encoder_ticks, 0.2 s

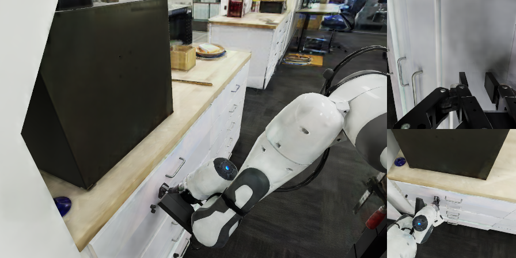R joints 11 96 -1 -60 25 195 76, 750 72 -215, 60 -1 -80, 80 -1 60, 29. Camera 446 483 467, 35 -75 -57, -91 -42 0
2175,3142,2034,1366,2338,4262,2907,29

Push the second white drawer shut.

2181,3149,2025,1380,2343,4256,2912,29
